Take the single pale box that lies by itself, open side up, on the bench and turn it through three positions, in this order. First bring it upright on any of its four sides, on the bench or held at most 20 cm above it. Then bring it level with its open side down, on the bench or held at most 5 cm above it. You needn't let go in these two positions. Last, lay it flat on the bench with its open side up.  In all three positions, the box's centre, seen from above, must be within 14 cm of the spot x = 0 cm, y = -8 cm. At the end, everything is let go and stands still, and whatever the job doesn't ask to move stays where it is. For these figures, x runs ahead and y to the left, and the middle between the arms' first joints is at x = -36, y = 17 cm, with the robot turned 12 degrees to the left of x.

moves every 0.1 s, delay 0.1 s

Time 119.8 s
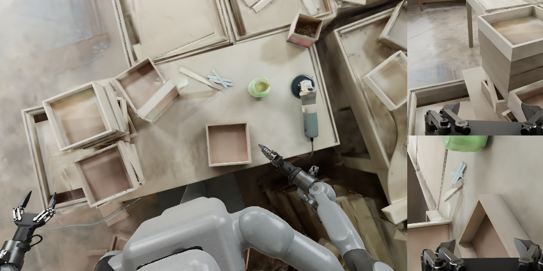C588 R561777247436550559536587466085e610663154 L352727211504558581600501495089e402697079

hold
hold
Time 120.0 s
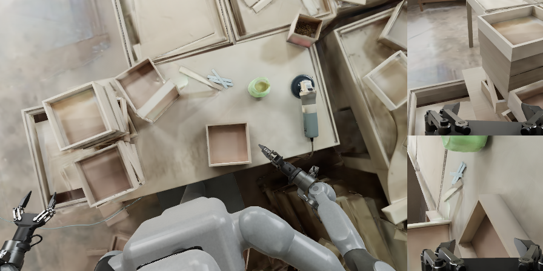C588 R561777247436550559536587466085e610662154 L352727211504558581600501495089e402697079

hold
hold
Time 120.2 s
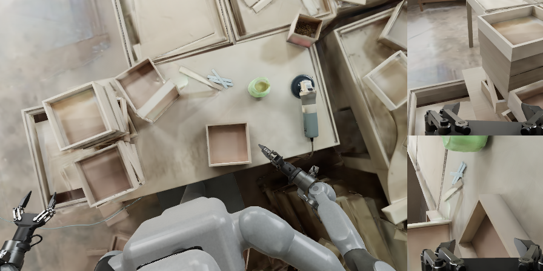C588 R561777247436550559536587466085e610662154 L352727211504558581600501495089e402697079

hold
hold
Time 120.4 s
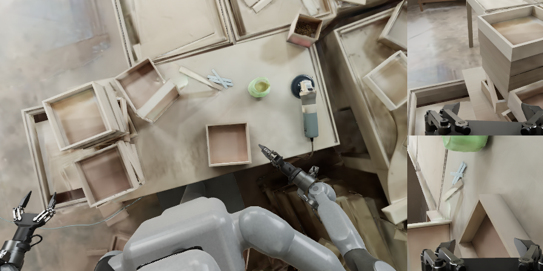C588 R561777247436550559536587466085e610662154 L352727211504558581600501495089e402697079

hold
hold
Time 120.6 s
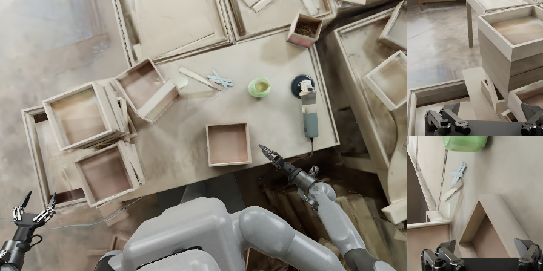C588 R561777247436550559536587466085e610662154 L352727211504558581600501495089e402697079

hold
hold
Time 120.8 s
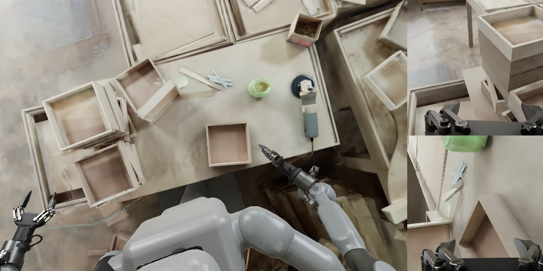C588 R561777247436550559536587466085e610662154 L352727211504558581600501495089e402697079

hold
hold
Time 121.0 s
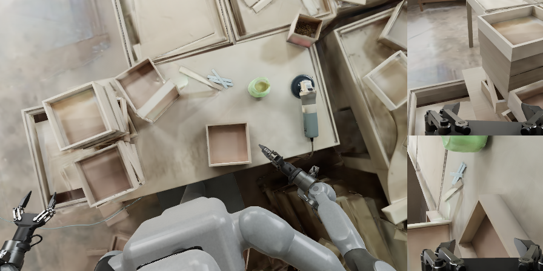C588 R561777247436550559536587466085e610662154 L352727211504558581600501495089e402697079

hold
hold
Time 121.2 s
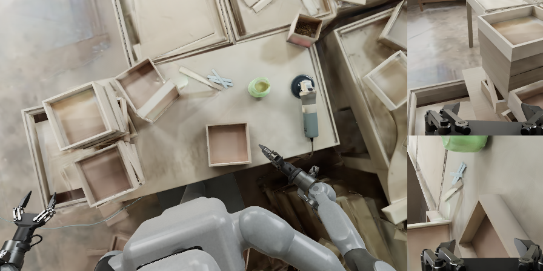C588 R561777247436550559536587466085e610662154 L352727211504558581600501495089e402697079

hold
hold
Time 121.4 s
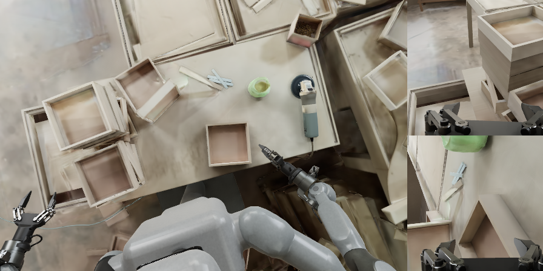C588 R561777247436550559536587466085e610662154 L352727211504558581600501495089e402697079

done
